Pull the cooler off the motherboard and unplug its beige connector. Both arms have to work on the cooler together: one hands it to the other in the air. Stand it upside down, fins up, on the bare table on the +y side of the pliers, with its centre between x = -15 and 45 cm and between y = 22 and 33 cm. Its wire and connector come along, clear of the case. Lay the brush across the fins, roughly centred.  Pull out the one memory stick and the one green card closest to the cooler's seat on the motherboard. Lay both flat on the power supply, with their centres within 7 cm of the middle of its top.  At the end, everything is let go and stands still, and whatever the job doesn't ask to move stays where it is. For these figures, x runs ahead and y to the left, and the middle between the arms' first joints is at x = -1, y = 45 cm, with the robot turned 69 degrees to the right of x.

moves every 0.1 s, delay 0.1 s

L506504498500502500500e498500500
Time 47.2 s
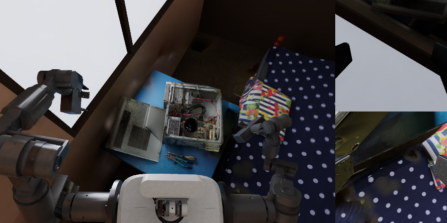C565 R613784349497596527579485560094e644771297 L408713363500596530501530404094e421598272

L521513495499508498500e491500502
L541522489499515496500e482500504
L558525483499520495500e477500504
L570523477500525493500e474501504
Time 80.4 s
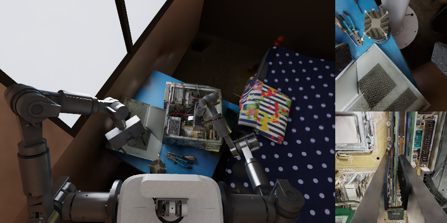C565 R554828376500600500513500599008e601766317 L466756314524591467419500441095e408619314

R500500500500500500492
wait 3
R500498500
R500496500
R500495500
R500495499
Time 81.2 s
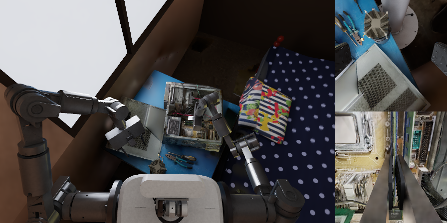C565 R554827376500600501512499599003e600766317 L466756314524591467419500441095e408619314

R500494499
R500494499
R499493500501499508498
R497493500502499516498
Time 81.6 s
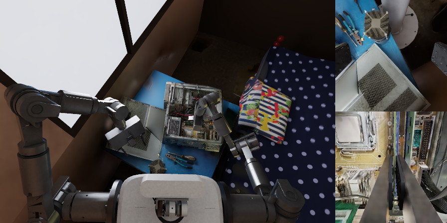C565 R554824376498600501512500599003e601767317 L466756314524591467419500441095e408619314

R495494501501501516498e514514484
R490495500501501514498e506511487
R491496500501500510498
R492495501500500508498
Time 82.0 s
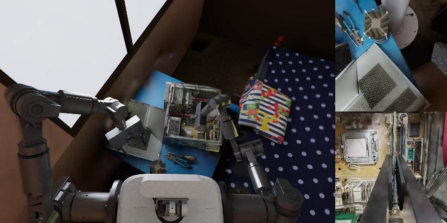C565 R550821376476597503513500599003e606771312 L466756314524591467419500441095e408619314

R489493501501500509498
R491495501501500507498
R493495500500499504498
R491491501501499504498
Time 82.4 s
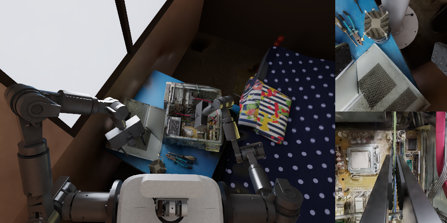C565 R546819377466594504513500599003e607772310 L466756314524591467419500441095e408619314

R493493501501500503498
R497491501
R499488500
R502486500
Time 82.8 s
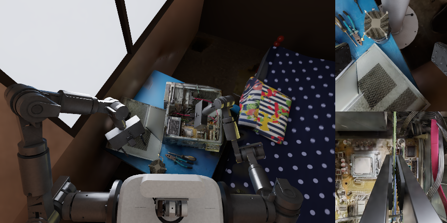C565 R545816377463593505513500599003e607772310 L466756314524591467419500441095e408619314

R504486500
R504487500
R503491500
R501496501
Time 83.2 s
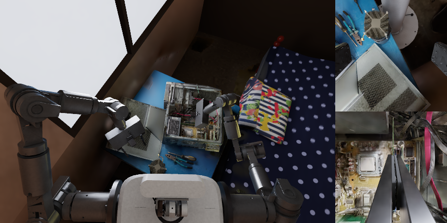C565 R545810376463593505512500599000e607771312 L466756314524591467419500441095e408619314

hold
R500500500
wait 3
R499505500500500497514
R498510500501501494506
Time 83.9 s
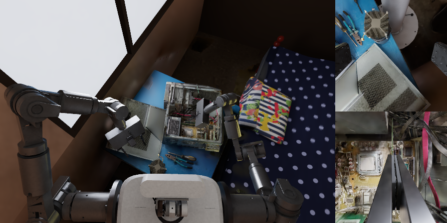C565 R546810377464593505512500599004e607770312 L466756314524591467419500441095e408619314

R498507499501500496500
R499506499500500496500
R499508500500500495505
R498507499501500496505
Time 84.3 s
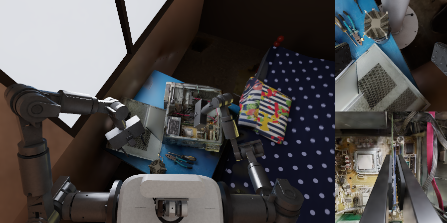C565 R545813376470595505513498599003e605770312 L466756314524591467419500441095e408619314

R498507499501500496505
R499508499501500496500
R499506500501501496500
R499505500500500496500
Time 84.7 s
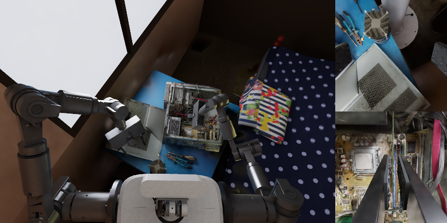C565 R545816376476597507513496599008e603770313 L466756314524591467419500441095e408619314

R498505500
R499504500500500498500
R499504499501501497500
R499504500
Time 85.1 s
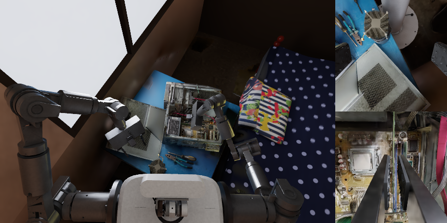C565 R544818376479598506513496599008e602770313 L466756314524591467419500441095e408619314

R500504500500500498500
R500503500
R500502500
R500502500
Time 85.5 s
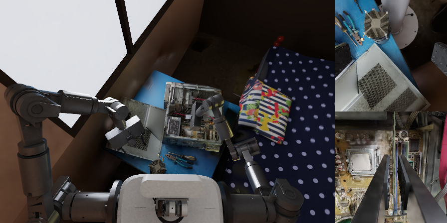C565 R544819376482598507513495599008e601770313 L466756314524591467419500441095e408619314

R499503500
R500503500
R500502500
R500502500
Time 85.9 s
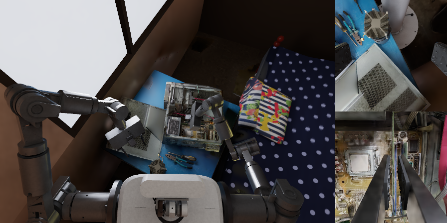C565 R544820376482598508513495599008e601770313 L466756314524591467419500441095e408619314

R499503500
R499503500
R500502500
R500502500
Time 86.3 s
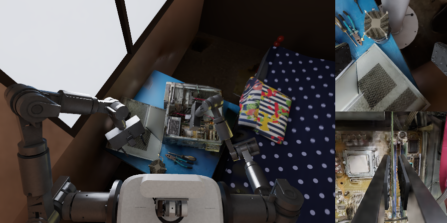C565 R543821377482598508514495599008e601770313 L466756314524591467419500441095e408619314

R500503500
R500503500
hold
hold
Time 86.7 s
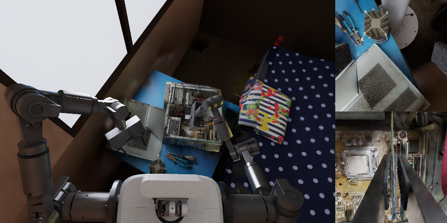C565 R543822377482598508514495599008e601771312 L466756314524591467419500441095e408619314

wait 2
R499503500
R497506499500499499500
R498506499
R498505500
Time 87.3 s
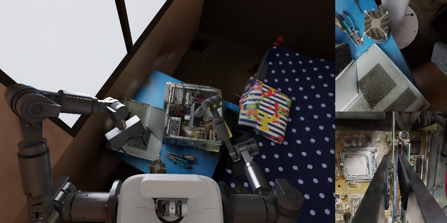C565 R543823376483598508513495599008e600771312 L466756314524591467419500441095e408619314

R499505500
R499505500
R499505500
R499505501
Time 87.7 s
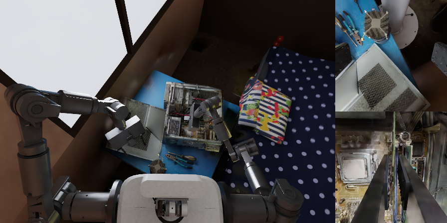C565 R542825377483598508513495599008e600771312 L466756314524591467419500441095e408619314

R499506501
R499506500
R499503500
R500501500
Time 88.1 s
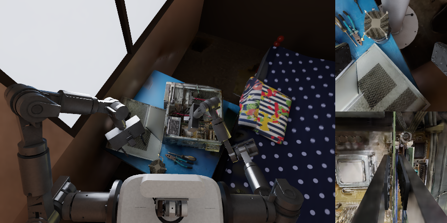C565 R542828377483598507513495599008e599772311 L466756314524591467419500441095e408619314

R500500500500500500492
R500500500500500500492
hold
hold
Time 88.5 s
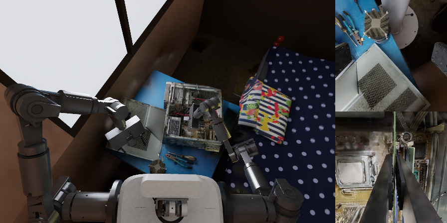C565 R542828377483598507513495599003e599772311 L466756314524591467419500441095e408619314

hold
R500498500
R500496500
R501493500
R501492500
R501490500501500503498
R500488500501500506498
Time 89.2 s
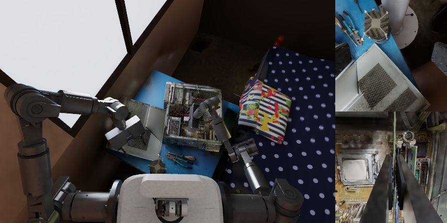C565 R542826376483598507512495599003e600772311 L466756314524591467419500441095e408619314

R501487501500500509498
R501487501499500511498
R502487501498500512498
R502487501498500512498
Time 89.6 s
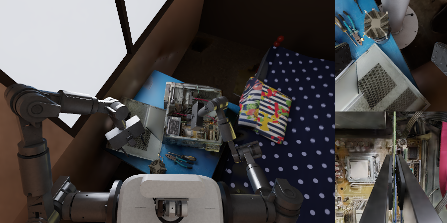C565 R542819377469595507513497599003e604773310 L466756314524591467419500441095e408619314

R503487501499500511498
R503487501499500509498
R503486500499500508498
R503486500500500508498
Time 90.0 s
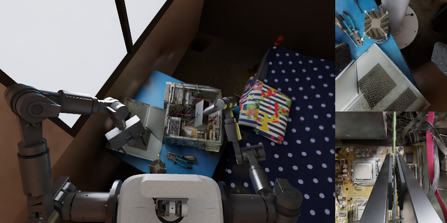C565 R543814377455589506513500599003e609774308 L466756314524591467419500441095e408619314

R502493500501500504498
R503493500500500503498
R504489500500500504498
R503492500
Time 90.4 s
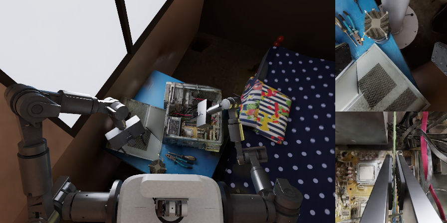C565 R544809377449586506513501599003e611774307 L466756314524591467419500441095e408619314

R504492499
R505488499
R505489500
R502495500
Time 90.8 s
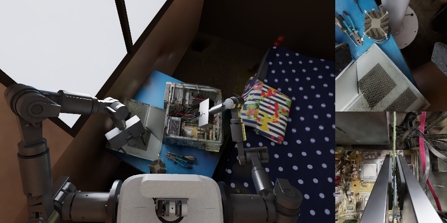C565 R546806376447585506512501599003e612774307 L466756314524591467419500441095e408619314

hold
hold
hold
R501494500502497501498
R502488500505494501498
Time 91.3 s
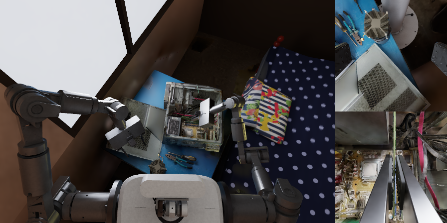C565 R546805376447585506512500599003e613773308 L466756314524591467419500441095e408619314

R502493500503496500498
R503492500503495501498
R503488500505493502498
R502493500503496501498
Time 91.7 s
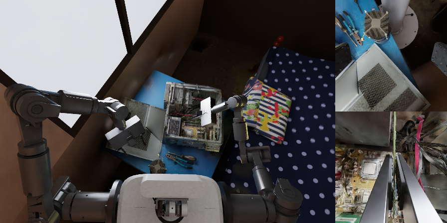C565 R547800376445583506503495600003e615772309 L466756314524591467419500441095e408619314

R501492500503495500498
R501489499505492501498
R500489499507491502498
R498491498507490502498
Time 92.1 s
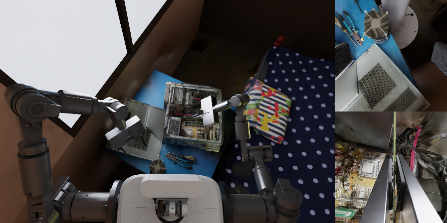C565 R548796376443582507494488599003e616771310 L466756314524591467419500441095e408619314

R495492497508488502498
R493494496509487502498
R491496495509487502498
R489497494510486503498
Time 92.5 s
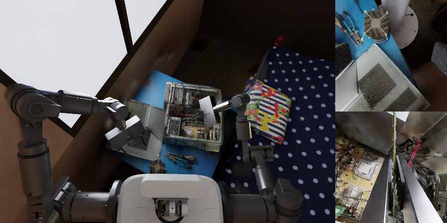C565 R545793375440580506476475594003e618771310 L466756314524591467419500441095e408619314

R488497494511485503498
R488497494510485503498
R488497494510485503498
R488497494510485502498
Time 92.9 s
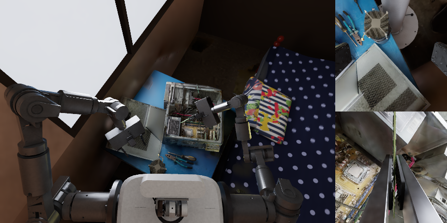C565 R540791372435576505457458580003e618772309 L466756314524591467419500441095e408619314

R488498494510485502498
R488497494511485503498
R488497494510485503498
R488498494510485502498
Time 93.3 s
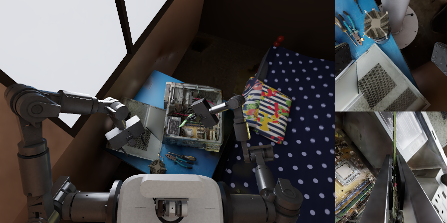C565 R535790369432573501442445560003e618772309 L466756314524591467419500441095e408619314

R488497494510485503498
R488497493510485503498
R488497494510485503498
R488498494510485502498
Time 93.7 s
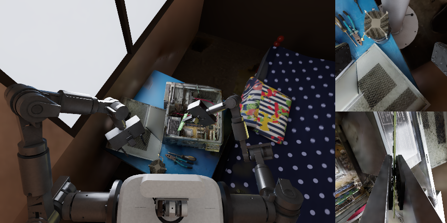C565 R530789367429571496433435536003e617771310 L466756314524591467419500441095e408619314

R490500495508488502498
R491501496506491502498
R492504497505494501498
R494506498503495501498
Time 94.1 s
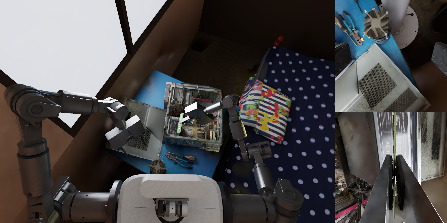C565 R526789365429570493430430517003e616770312 L466756314524591467419500441095e408619314

R495507497502496501498
R495507498502497500498
R497505499501499500514
R498501499500500500513
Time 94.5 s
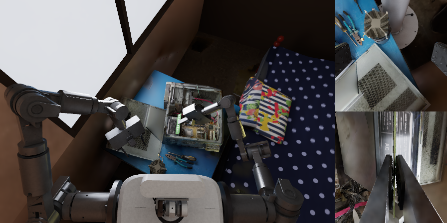C565 R524791364428569491430429510006e615771312 L466756314524591467419500441095e408619314

hold
hold
hold
hold
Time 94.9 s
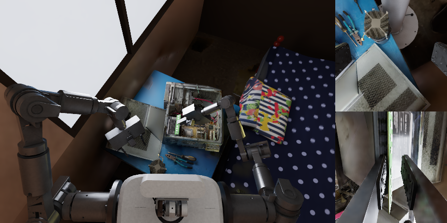C565 R523791364428569491430429510016e615771311 L466756314524591467419500441095e408619314

R504500500
R507499499
R507499499
R507499500
R506498500
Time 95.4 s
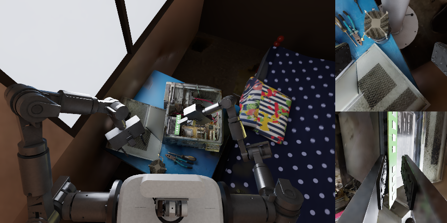C565 R526791364429569491430429510016e616771311 L466756314524591467419500441095e408619314

R506498499
R505499499
R506497499500500500509
R508493499500500500509
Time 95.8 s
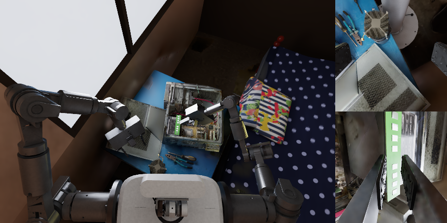C565 R528791364428569491430429510019e618771311 L466756314524591467419500441095e408619314

R508492499500500500510
R508492500500500500507
R505496500
hold
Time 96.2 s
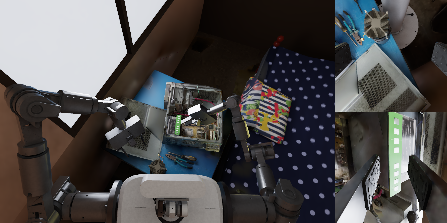C565 R531789363429569491430429510031e620770311 L466756314524591467419500441095e408619314

hold
hold
R502504499500500498500e500500500
R506516495501498492500e497500501
R513529492501497485500e493500502
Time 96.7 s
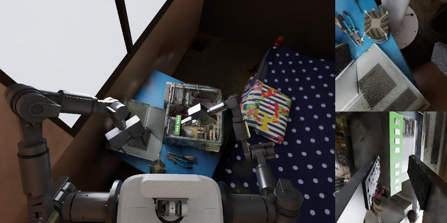C565 R532790363430571491428431510031e619770311 L466756314524591467419500441095e408619314

R521538490501497478500e490499503
R529541489501497473500e488499504
R537538491502498471500e486499504
R543532493503500469500e485499503
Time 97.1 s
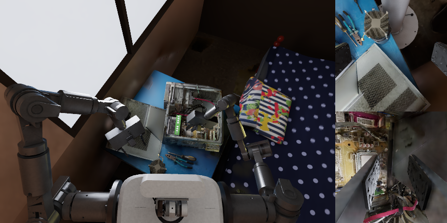C565 R543806358460591489408460506031e615770312 L466756314524591467419500441095e408619314

R546522495504501469500e485498504
R544512498504502471500e486498504
R540503499504504474500e487498504
R534497499504504478500e489498503
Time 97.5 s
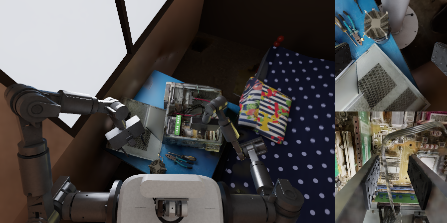C565 R562815356503600494400504507031e610769314 L466756314524591467419500441095e408619314

R524495499503503485500e492499502
R514496500502502491500e495500501
R505499500501501497500e498500500
hold
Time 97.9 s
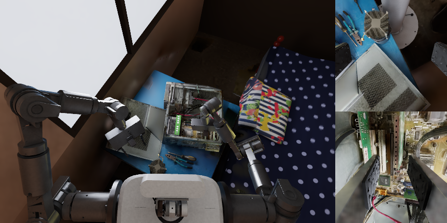C565 R571813355523597497403523512031e606769315 L466756314524591467419500441095e408619314

hold
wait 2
R500505499
R501510498
R501512498
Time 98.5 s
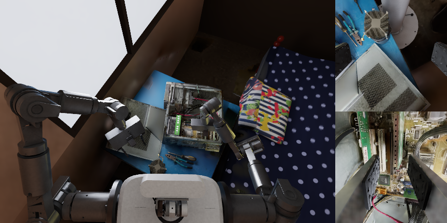C565 R571814355523597497403523512031e606769314 L466756314524591467419500441095e408619314

R501512497
R501512497
R501513498
R501508499
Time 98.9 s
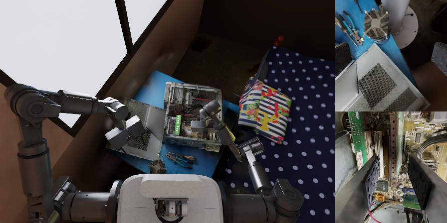C565 R571819354523597497403523512031e607771312 L466756314524591467419500441095e408619314

R501504499
hold
hold
R500500500500500500468
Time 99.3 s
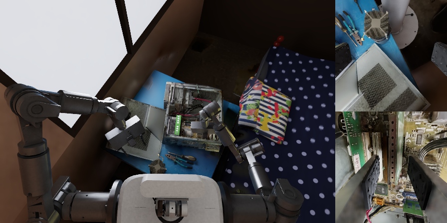C565 R572821354523597497403523512031e608772311 L466756314524591467419500441095e408619314

R500500500500500500468
R500500500500500500487
R500500500500500500490
R500500500500500500490
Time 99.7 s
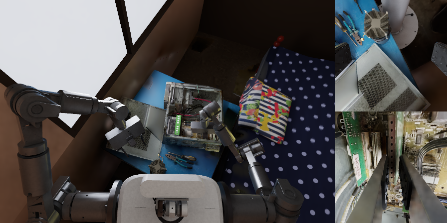C565 R572821354523597497403523511010e608772311 L466756314524591467419500441095e408619314

R500500500500500500490
R500498500
R500496500
R500495500
R500495500
R500495499
R501495499
R501492500
R501489501
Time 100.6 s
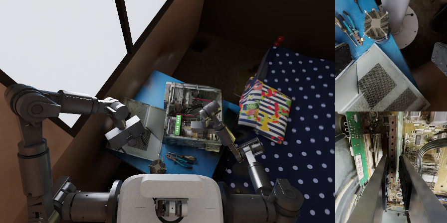C565 R572819354523597497404523513010e607772312 L466756314524591467419500441095e408619314

R499487505500500501490
R496488508501500503490
R496488509501500504491
R497492506
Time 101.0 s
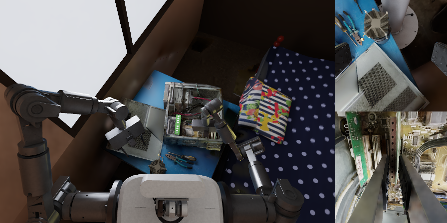C565 R572815354521598496403522512009e608770313 L466756314524591467419500441095e408619314

R497492507501501503491
R495489509501501504491
R494488510501501505491
R495489507500502506492
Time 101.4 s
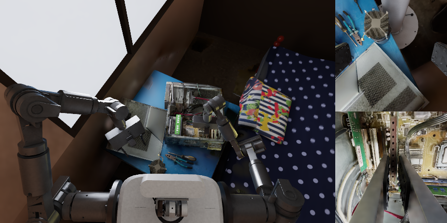C565 R570810359516599498402516514009e608768316 L466756314524591467419500441095e408619314

R495488506500504507492
R496489505500504506492
R495490504500505507492
R493489504500507509492
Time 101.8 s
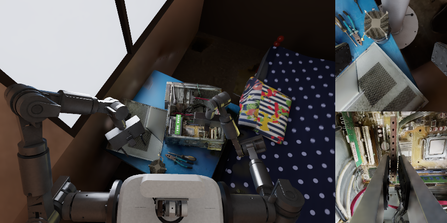C565 R568805361506600497402507519008e608767317 L466756314524591467419500441095e408619314

R495490503500506507492
R495490502500507508492
R493489502500509511492
R494491502499507509492
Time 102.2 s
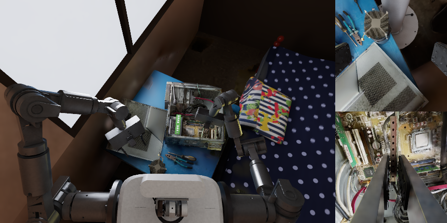C565 R566800363493600498405494530008e608767316 L466756314524591467419500441095e408619314

R494490502499508508492
R493488502500510510492
R494491501500507509492
R494491501499508509492
